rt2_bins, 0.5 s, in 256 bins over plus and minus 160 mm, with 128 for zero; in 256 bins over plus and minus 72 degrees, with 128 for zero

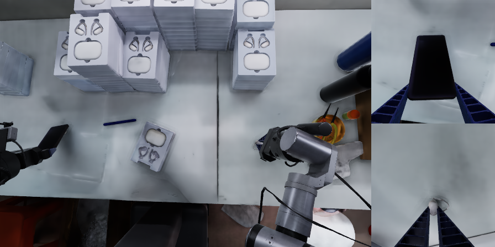R 355 -447 16, 5 13 -99, -91 42 1, 15. L 314 350 122, 30 5 -95, 18 -98 1, 78. Camera 328 -237 868, 12 9 -99, 2 -100 -9

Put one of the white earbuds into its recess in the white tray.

0 128 128 128 128 128 128 234 134 182 97 138 88 136 162
